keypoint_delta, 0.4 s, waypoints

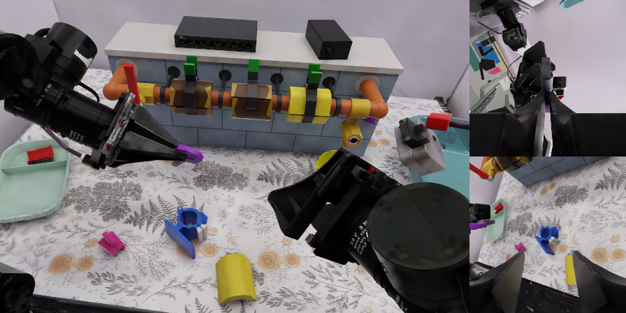R 88 304 240, -32 27 91, 80 59 10, 59. L -65 280 295, 86 50 -6, 28 -37 89, 7. Camera 519, 3 69 72, 100 -4 0

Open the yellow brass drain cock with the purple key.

R430512488519415504486456517 L493509506508480485513473496
